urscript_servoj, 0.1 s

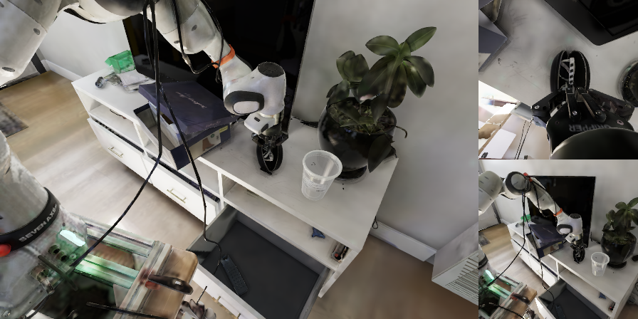R joints -13 56 -21 -97 48 154 96, 560 -376 557, 17 -4 -98, 29 -95 9, 8. Camera -113 -480 1203, 65 22 -72, 32 -95 0
servoj([-0.2303, 0.9746, -0.3594, -1.6936, 0.8387, 2.6931, 1.6756])
rq_move(232)

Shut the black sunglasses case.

servoj([-0.1972, 0.9423, -0.3454, -1.7749, 0.8727, 2.8005, 1.6670])
rq_move(255)
